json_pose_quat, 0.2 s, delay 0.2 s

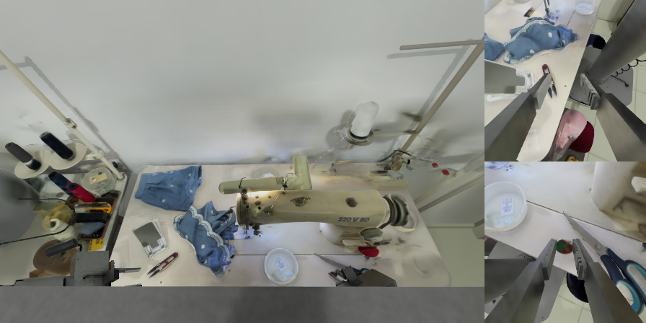R 224 -248 60, 54 24 -81, 37 -93 -2, 19. L 204 323 128, 24 -66 -71, -94 -33 -1, 37. Base. Camera 80 -2 823, 60 4 -80, 1 -100 -4
{"right": {"position": [0.224, -0.248, 0.060], "rotation": [0.070, -0.935, -0.177, -0.300], "gripper": 0.019}, "left": {"position": [0.204, 0.323, 0.128], "rotation": [0.217, 0.754, -0.534, 0.313], "gripper": 0.037}, "base": [0.000, 0.000, 0.000]}

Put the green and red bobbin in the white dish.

{"right": {"position": [0.228, -0.131, 0.057], "rotation": [0.063, -0.931, -0.193, -0.302], "gripper": 0.006}, "left": {"gripper": 0.036}, "base": [0.000, 0.000, 0.001]}
